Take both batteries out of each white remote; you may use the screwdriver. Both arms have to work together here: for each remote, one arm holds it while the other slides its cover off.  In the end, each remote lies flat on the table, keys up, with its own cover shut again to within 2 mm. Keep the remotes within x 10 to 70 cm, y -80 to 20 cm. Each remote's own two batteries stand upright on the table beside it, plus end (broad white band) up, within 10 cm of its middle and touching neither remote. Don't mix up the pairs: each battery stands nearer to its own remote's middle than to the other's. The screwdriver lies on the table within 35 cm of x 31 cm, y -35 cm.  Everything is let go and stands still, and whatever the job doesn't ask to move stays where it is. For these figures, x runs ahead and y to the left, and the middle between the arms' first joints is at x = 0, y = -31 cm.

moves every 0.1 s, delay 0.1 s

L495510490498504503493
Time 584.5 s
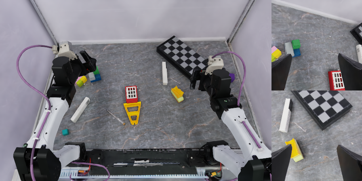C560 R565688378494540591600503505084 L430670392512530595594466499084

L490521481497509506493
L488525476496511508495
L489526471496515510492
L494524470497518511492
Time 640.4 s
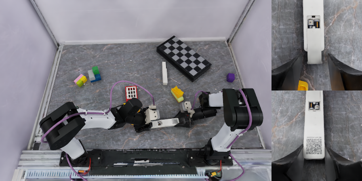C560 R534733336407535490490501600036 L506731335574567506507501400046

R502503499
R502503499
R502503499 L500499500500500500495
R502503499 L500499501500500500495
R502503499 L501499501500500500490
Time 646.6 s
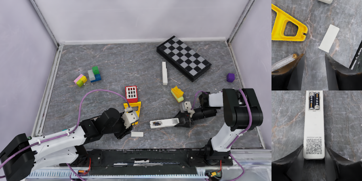C560 R534733336407535490490501599036 L478724329563570533545502411036

R502503499 L494482522503465497500
R502503499 L495479523504464496500
R502503499 L496477522504464495500
R502503499 L494480522504464495500
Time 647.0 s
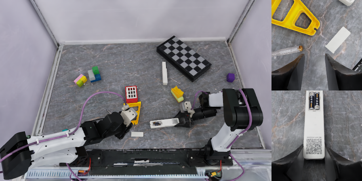C560 R534733336407535490490501599036 L476723331553571547564503424036

R502503499 L493483521504464496500
R502503499 L492484520504465496500
R502503499 L492484520504465496500
R502503499 L492484520505465496500
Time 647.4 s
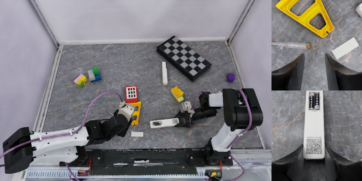C560 R534733336407535490490501599036 L473722334537571560583504444036

R502503499 L492485519505465496500
R502503499 L492486517506465496500
R502503499 L491486517506465496500
R502503499 L490487517507465497500
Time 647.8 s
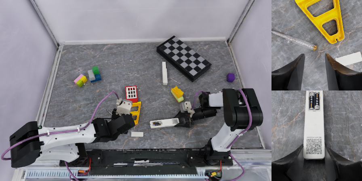C560 R534733336407535490490501599036 L471721337518571568595504469036

R502503499 L489488517507466497500
R502503499 L488489516508466498500
R502503499 L488489515508467498500
R502503499 L488489515508467498500
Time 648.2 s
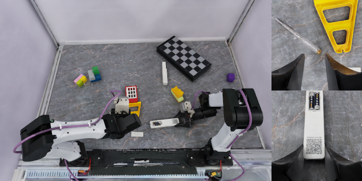C560 R534733336407535490490501599036 L468721339498571570600505498036

R502503499 L487490515508467499500
R502503499 L486490515508467499500
R502503499 L483491515509467500500
R502503499 L485490514509475501500
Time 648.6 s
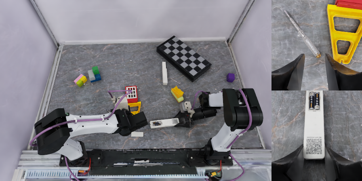C560 R534733336407535490490501599036 L467722340479571567597504526036

R502503499 L485490513509477502500
R502503499 L486490513508477502500
R502503499 L488489513508480502500
R502503499 L488490513508479502500
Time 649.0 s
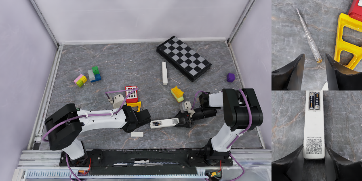C560 R534733336407535490490501599036 L465723342465571562589504546036

R502503499 L486491512507478503500
R502503499 L488491511506481503500
R502503499 L490491508505487503500
R502503499 L491491504505493503500
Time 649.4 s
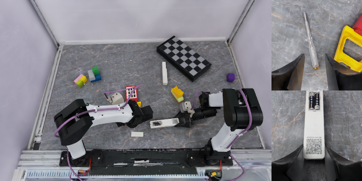C560 R534733336407535490490501599036 L463723344454569556579503562036

R502503499 L494490503504496503500
R502503499 L496491504504498502500
R502503499 L497491505503498502500
R502503499 L497493504503499502500
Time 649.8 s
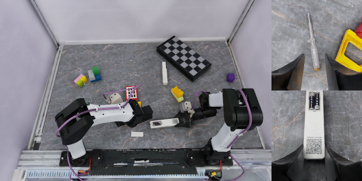C560 R534733336407535490490501599036 L462722343451568555576502565036

R502503499 L497494504503500503500
R502503499 L497496504503500503500
R502503499 L498498504502501502500
R502503499 L499498503
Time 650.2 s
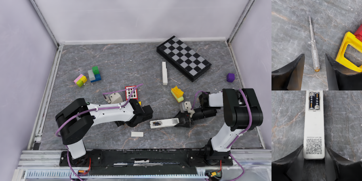C560 R534733336407535490490501599036 L461721344450567555575502566036

R502503499 L500499502
R502503499
R502503499
R502503499
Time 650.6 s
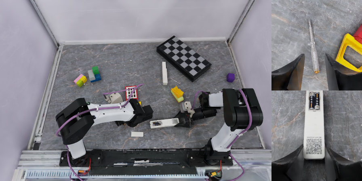C560 R534733336407535490490501599036 L461721345449565556575502566036

R502503499
R502503499 L501509500
R502503499 L500519499
R502503499 L499526499
R502503499 L498528498
R502503499 L499526499
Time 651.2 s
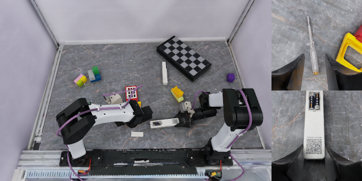C560 R534733336407535490490501599036 L461724345450566556575501566037

R502503499 L500519499
R502503499 L499516499499501501495
R502503499 L498515498499501501495
R502503499 L497516498
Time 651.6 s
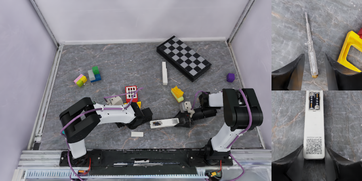C560 R534733336407535490490501599036 L462729345451566557575500566034

R502503499 L496517497
R502503499 L497516498
R502503499 L497516498
R502503499 L497512498
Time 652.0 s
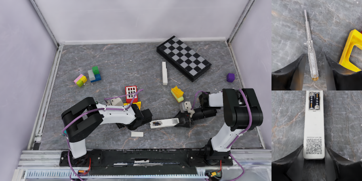C560 R534733336407535490490501599036 L462732345451566557576500565032

R502503499 L496510497
R502503499 L496507497
R502503499 L496506497
R502503499 L496506497
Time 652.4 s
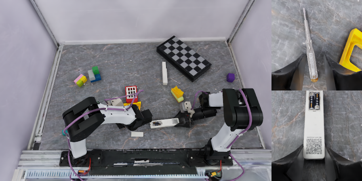C560 R534733336407535490490501599036 L462733345451566557576499565032

R502503499 L496506497
R502503499 L496505497
R502503499 L497504498
R502503499 L498503498
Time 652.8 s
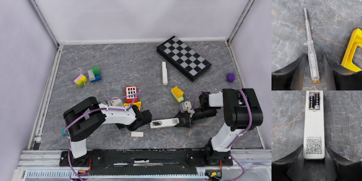C560 R534733336407535490490501599036 L461734345450566557576501565032

R502503499 L499503498
R502503499 L499503498
R502503499 L499503497
R502503499 L499503497499500500468
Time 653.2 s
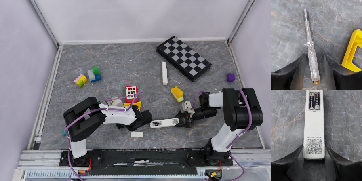C560 R534733336407535490490501599036 L461734345450565557576501565032

R502503499 L499503497499500500468
R502503499 L499503496498499501480
R502503499 L498503496497499501487
R502503499 L498502496497499500488
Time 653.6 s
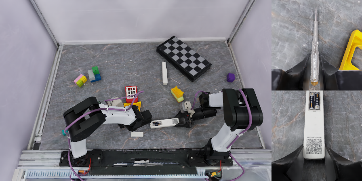C560 R534733336407535490490501599036 L461734345451564558576500565013

R502503499 L499502496497499500488
R502503499 L500487497
R502503499 L501471498
R502503499 L506461496495501498490
R502503499 L513452497495503495490
R502503499 L521452493492506489490
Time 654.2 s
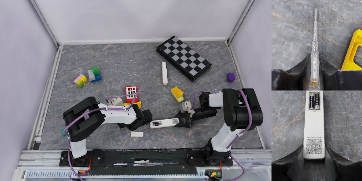C560 R534733336407535490490501599036 L461730344449566556576505564013

R502503499 L525457488488509486490
R502503499 L528465485484512485490
R502503499 L530470483483514484490
R502503499 L532473484482514483490
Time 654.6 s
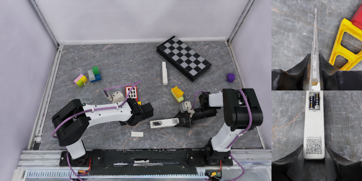C560 R534733336407535490490501599036 L467721342460576551581503558013

R502503499 L533474484482515481490
R502503499 L535473487482514480490
R502503499 L536472489483514478490
R502503499 L538471491483514477490
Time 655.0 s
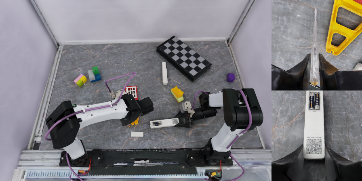C560 R534733336407535490490501599036 L473718336475589538588505546013

R502503499 L538471491484515476490
R502503499 L538471492484515476490
R502503499 L539470493484515475490
R502503499 L540470494484515475490
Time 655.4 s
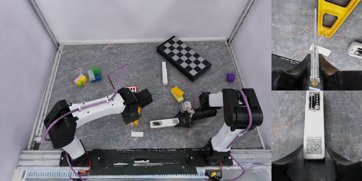C560 R534733336407535490490501599036 L479716333491597522594500535013

R502503499 L540471496484515475490
R502503499 L540474496484515476490
R502503499 L539478496483515476490
R502503499 L539479496483515476490
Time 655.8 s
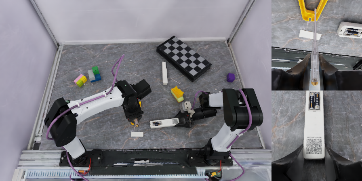C560 R534733336407535490490501599036 L487713332509600504596491525013

R502503499 L539478497484515476490
R502503499 L540477498484515475490
R502503499 L540477498484515475490
R502503499 L540477499483515474490
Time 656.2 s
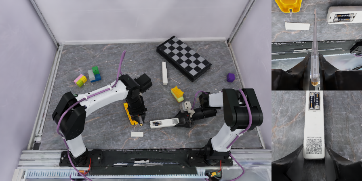C560 R534733336407535490490501599036 L494713331522596484597481516013

R502503499 L540477499483515474490
R502503499 L537479499484514475490
R502503499 L532480498485513477490
R502503499 L526480498488510480490
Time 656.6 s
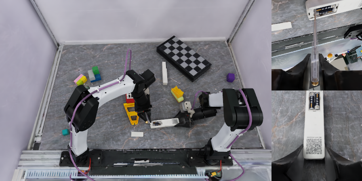C560 R534733336407535490490501599036 L503714331533588465594468509013

R502503499 L522481498492506484490
R502503499 L518483498495503487490
R502503499 L517485499498502490490
R502503499 L517487500499501490490
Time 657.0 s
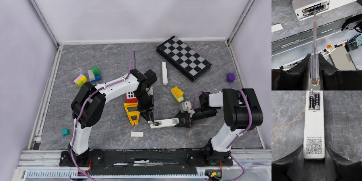C560 R534733336407535490490501599036 L506715331537582455592462506013

R502503499 L518489501500501491490
R502503499 L518490501499500491490
R502503499 L517489501499500491490
R502503499 L517488501500500491490
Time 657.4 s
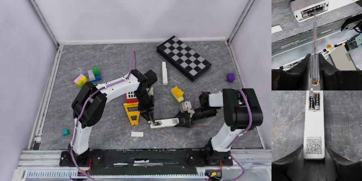C560 R534733336407535490490501599036 L506715331537581455592461506013

R502503499 L516488500500500492490
R502503499 L516488500499500492490
R502503499 L516488500500500492490
R502503499 L515488500500500492490
R502503499 L515488500500500492490
R502503499 L515488500500500492490
R502503499 L511490500500500494490
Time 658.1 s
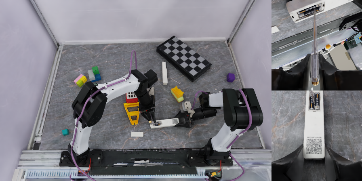C560 R534733336407535490490501599036 L510714331542579455589456505013

R502503499 L503493501
R502503499 L497497502
R502503499 L495499502
R502503499 L495499501
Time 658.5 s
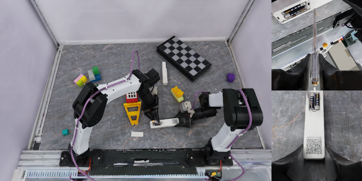C560 R534733336407535490490501599036 L512713330544577455588452505013

R502503499 L495500500
R502503499 L496500500
R502503499 L496500500
R502503499 L497500501
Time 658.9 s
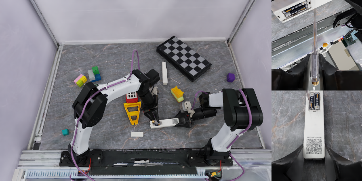C560 R534733336407535490490501599036 L512713330544577454588453506013

R502503499 L498500501
R502503499 L498500502
R502503499 L498500502
R502503499 L498500502
R502503499 L494501503500499501490
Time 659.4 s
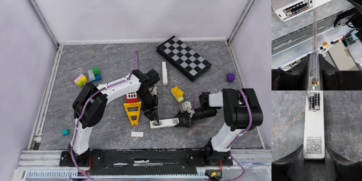C560 R534733336407535490490501599036 L511713330543577454589454506013

R502503499 L491501503500498502490
R502503499 L491501502
R502503499 L490501500499498502490
R502503499 L488501498
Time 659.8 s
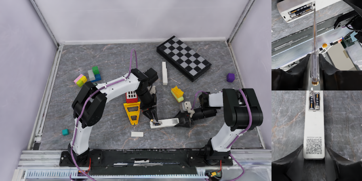C560 R534733336407535490490501599036 L510713332543578455589455508013

R502503499 L488500497498498501490
R502503499 L487500498499498501490
R502503499 L488500498499498501490
R502503499 L492499497
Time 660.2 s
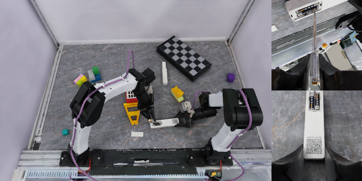C560 R534733336407535490490501599036 L507714332543578455590457511013

R502503499 L494500497
R502503499 L496500497
R502503499 L497500497
R502503499 L497500497
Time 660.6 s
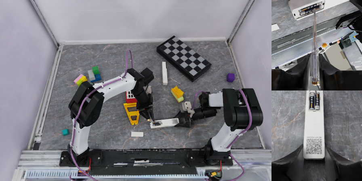C560 R534733336407535490490501599036 L506714332543578455590457511013

R502503499 L497500497
R502503499 L497500497
R502503499 L499499499
R502503499 L500500500
R502503499
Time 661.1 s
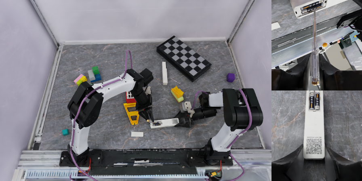C560 R534733336407535490490501599036 L505713331543578455590457511013

R502503499
R502503499 L500503499499500500490
R502503499 L500505498499500501490
R502503499 L500505498
R502503499 L501504499
R502503499 L502503500
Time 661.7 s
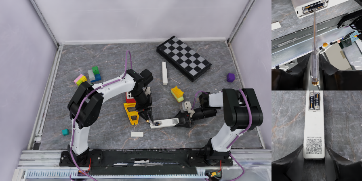C560 R534733336407535490490501599036 L505714331543578454590458512013

R502503499 L502503500
R502503499 L502503500
R502503499 L501503499
R502503499 L501503499
